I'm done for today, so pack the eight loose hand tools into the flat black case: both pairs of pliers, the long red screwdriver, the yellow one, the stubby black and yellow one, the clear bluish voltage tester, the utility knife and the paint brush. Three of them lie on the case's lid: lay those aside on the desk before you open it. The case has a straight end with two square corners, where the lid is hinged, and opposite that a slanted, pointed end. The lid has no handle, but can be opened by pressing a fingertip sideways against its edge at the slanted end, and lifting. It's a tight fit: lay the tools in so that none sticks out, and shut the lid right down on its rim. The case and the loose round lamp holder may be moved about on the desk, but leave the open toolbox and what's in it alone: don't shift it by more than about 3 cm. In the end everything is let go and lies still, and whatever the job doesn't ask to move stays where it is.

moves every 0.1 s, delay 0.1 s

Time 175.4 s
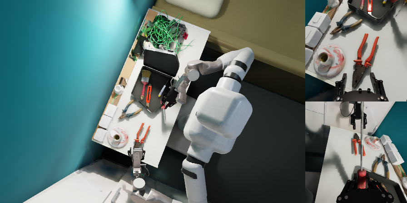C584 R518823282444552436417464542021e632795351 L480831222494576565600509498061e557770142

R471506525527501499490
R477506540528504498490
R482505545528505497490
R489506550528506497490
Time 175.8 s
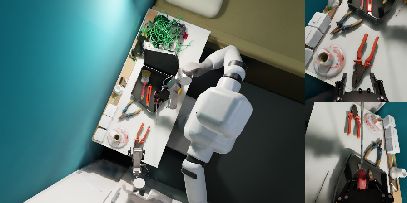C584 R509828294446575463416454529021e613799357 L480831222494576565600509498061e557770142

R493506550528507497490e462476533
R497507546525507498490e467473531
R497505543524505499490
R498505532517504499490
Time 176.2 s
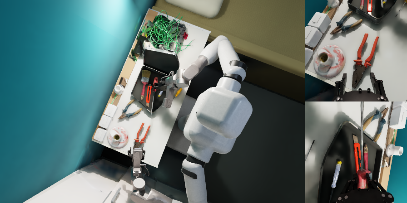C584 R507831313448585498416449519021e600792366 L480831222494576565600509498061e557770142

R496503522511502500490
R497502512506501500490e491491507
R499501505e493493505
R499499503
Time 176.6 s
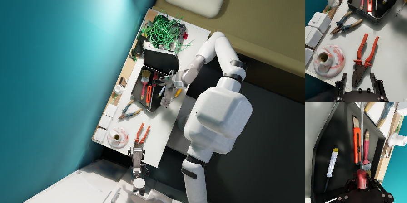C584 R507832320449585511416448514021e596789370 L480831222494576565600509498061e557770142

R499499503
R499499502
R499499501
hold
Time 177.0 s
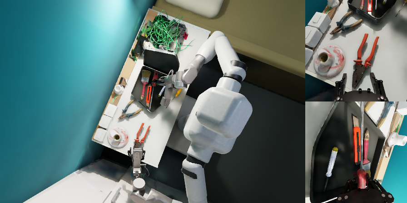C584 R506832320449585512416447514021e595788370 L480831222494576565600509498061e557770142

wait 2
R499510501500501498490
R500518502500501496490
R501517500500500496490
R501514498
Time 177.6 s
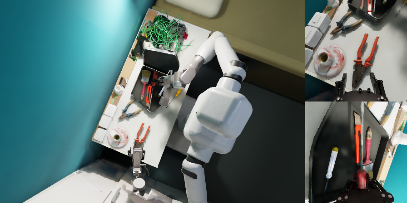C584 R506836322451586513415450515021e595789370 L480831222494576565600509498061e557770142

R500513498499500498490e496497502
R502513498499500497490e495495503
R500509502
R500507501
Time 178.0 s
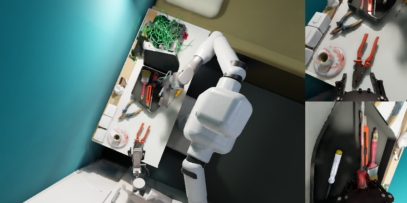C584 R506841321453588512414452515021e594788370 L480831222494576565600509498061e557770142

R501507500
R501508499
R502509499e498498502
R502508498e497497502
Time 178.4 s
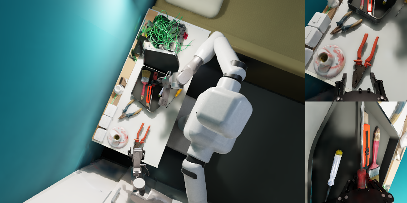C584 R506843321453588512414452515021e594789370 L480831222494576565600509498061e557770142

R500504500500500499514
R500501500500500499511
R500500500500500499508
hold
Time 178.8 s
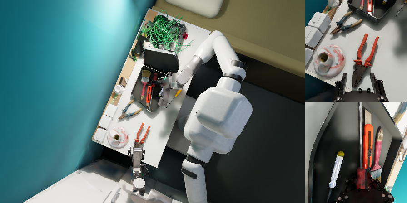C584 R506844322454588512413453515030e593788370 L480831222494576565600509498061e557770142

hold
R501501498
R501501499
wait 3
R505488498 L500510503
R510476496 L500520507499501500500
R509469490497500501500 L502525508
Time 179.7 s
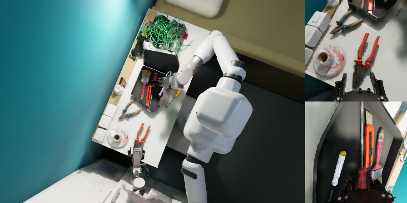C584 R508842321456589512412454516030e593787371 L480834222494576564600509498061e556770141

R508471486494500501500 L501525508
R504481475488500501500 L501522506
R501491465482500501500e509508495 L501518505
R502498453476500502500e521519486 L501515504
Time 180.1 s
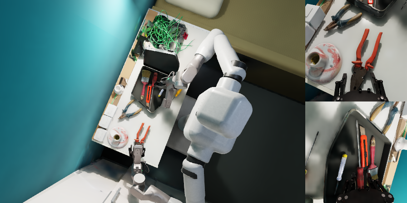C584 R511834312455589500413456522030e594786371 L480843225495577564600509498061e553771142

R503499448473501503500 L501513503
R509500451471502501500 L500508502
R512500458470503501500 L500503501
R517496473470504500500 L499500501500500500460
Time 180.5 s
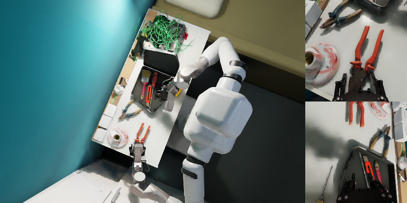C584 R512832292452581467414464538030e606794364 L481847225495577564600508497061e551772142

R523495484470504499500 L500500501500500500460
R532492503472505497500 L500500501500500500460
R542492514473505495500 L500500501500500500460
R548490526474506493500 L500500500500500500460
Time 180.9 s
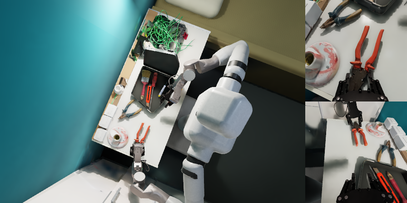C584 R521827286450559437416485553030e629789359 L481847225495577564600509497046e551772142

R552489531474506491500 L500500500500500500460
R551490537475507491500
R550490539475508492500e542456478
R548491547479511493500e545471460
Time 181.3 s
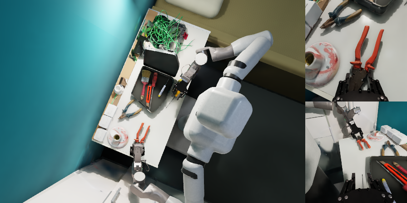C584 R539819297448535422420514559030e648767360 L481847226495577564600509497046e551772142

R544493555484514494500
R537495559492514497500 L500491500
R533499562499514498500 L500483500
R527501564507513499500e517495463 L499475501
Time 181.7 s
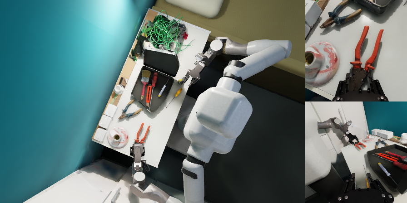C584 R556815318437522426432530567030e662758344 L481846225496577564600508497045e552772142

R523503566512513499500e513501467 L499473501
R519502567514513499500 L499477501
R520502567514513498500 L498482501
R521503566514513497500 L499490501
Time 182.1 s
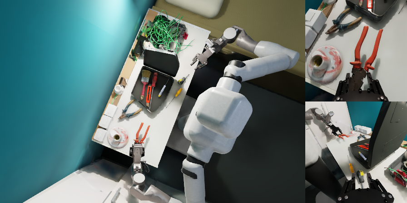C584 R565815344426533442445520581030e667757333 L481837225495577564600508497045e553771141

R521503566515513497500e502506487 L499495501
R519502559513512497500e501509490 L500498500
R515500552511511497500 L500498500
R511500538508508497500 L499498501e498494498
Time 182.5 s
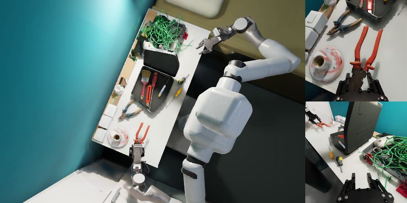C584 R573817368419546462461506592030e668758330 L481836225495577564600508497045e553770141

R508500528506506498500 L500498501e497493497
R504501515503503499500
R501500506
hold
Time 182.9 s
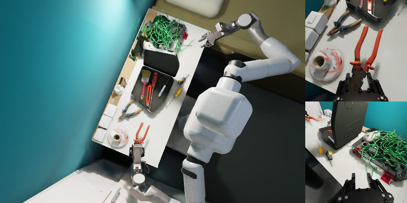C584 R576817378418550471467501594030e668758330 L481835225495577564600508497045e553769141

hold
hold
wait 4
L500497514503498500490
L500494528506496500490
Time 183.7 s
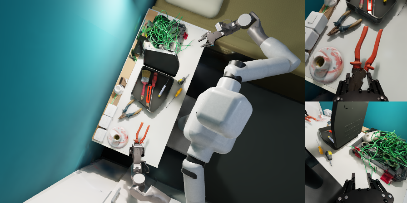C584 R576817378418550471467500594030e668758330 L480835226495576564600509498045e553769141

L503490548509494500490
L504488560511492500490
L512488568510495500490
L518490569507498500490
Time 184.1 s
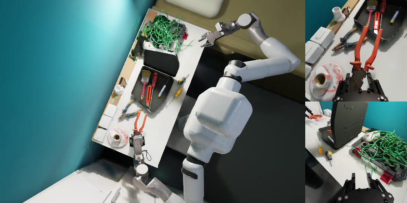C584 R576817378418550471467500594030e668758330 L481832245487568572599509510045e550775143

L528493568503503499490e473534520
L534496566500507498490e467538527
L539497565497510497490
L542499562494512497490
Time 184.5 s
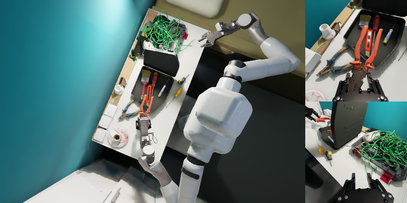C584 R576817378418550471467500594030e668758330 L491831270491568572600506507045e539788152

L541498559494512498490
L538498555495512499490
L529501543497509499490
L522504532498507499490
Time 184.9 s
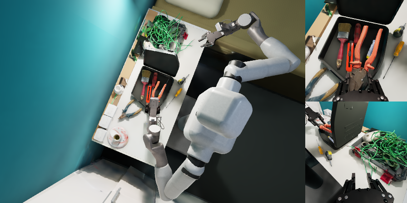C584 R576817378418550471467500594030e668758330 L507832290503575566600502492045e524800169

L512511517498504500490
L506515507
L501511501
L502505500
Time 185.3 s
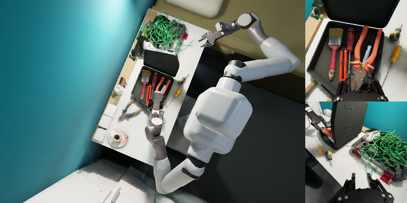C584 R576817378418550471467500594030e668758330 L511836296507576564599502487045e521803176

hold
hold
L502507501
L502513501
L503516500
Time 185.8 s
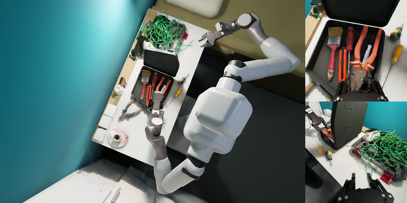C584 R576817378418550471467500594030e668758330 L511838296506576565599502487045e521803176

L503516500
L502510500
L502504500
L501500501500501500514
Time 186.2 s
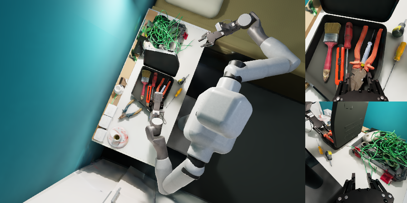C584 R576817378418550471467500594030e668758330 L511843296507576564599502487045e523804175

L501500501500501500507
L500500501500500500505
hold
hold
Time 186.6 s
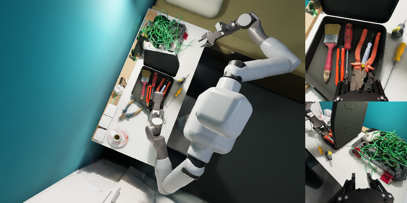C584 R576817378418550471467500594030e668758330 L511842297507576565599502487051e523804176

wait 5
L500488499
L500477498
L503471501500502501500
L504473504500504502500
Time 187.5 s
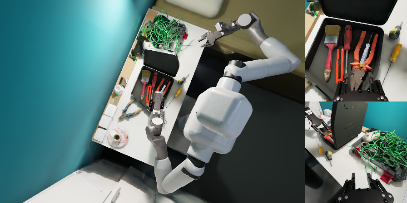C584 R576817378418550471467500594030e668758330 L512838296507577563599501487051e521803177

L515481511500510503500
L524490517500514505500
L536496525499520507500
L545499531498524508500
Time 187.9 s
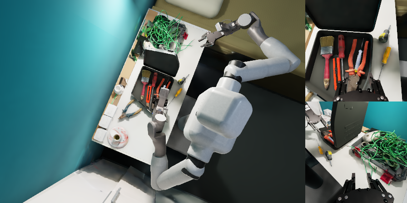C584 R576817378418550471467500594030e668758330 L519832301513578561596506472051e513802184

L548500534499526509500
L549500535500527510500
L542500530501524509500
L537500526502520508500
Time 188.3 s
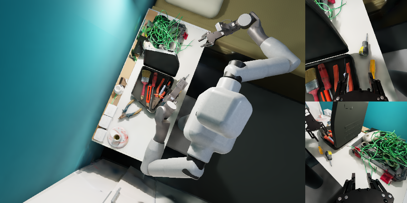C584 R576817378418550471467500594030e668758330 L539832313524581554579516441051e501799202

L525501518501514505500
L520500513500511503500
L508500507500505502500
L502499503e502501503
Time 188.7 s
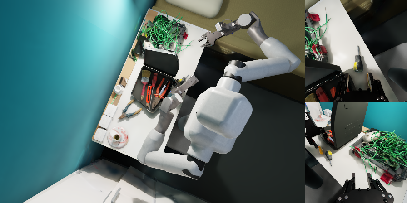C584 R576817378418550471467500594030e668758330 L549833320529582550565521427051e498796215

hold
hold
hold
hold
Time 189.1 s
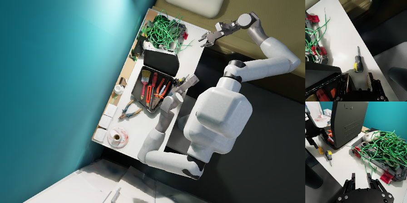C584 R576817378418550471467500594030e668758330 L549833320528582550565522427051e498797216

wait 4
L506513507500500500493
L511525514500500499493
L511522510499501499495
L505518505
L502517505
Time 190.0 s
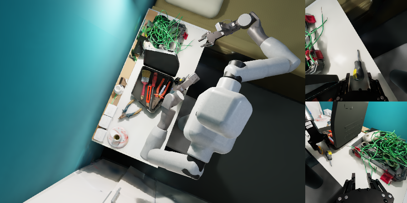C584 R576817378418550471467500594030e668758330 L552839325529582550564522427044e502799218

L502520504
L502519504
L501511502500500500460
L500505499500500500460
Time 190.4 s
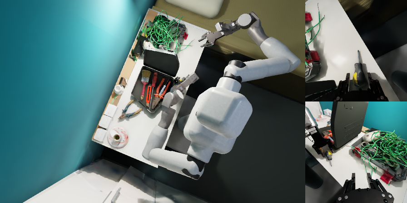C584 R576817378418550471467500594030e668758330 L552846327529582550564522426038e504801218

L500501499500500500468
L500501499500500500468
L500500499500500500468
L499489496
L498478493
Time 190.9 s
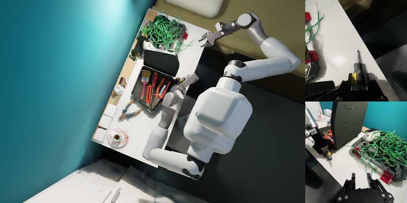C584 R576817378418550471467500594030e668758330 L552846326530582550564521426033e504801218

L496470494
L495470494
L497481497e498498500
L498492500e502502500
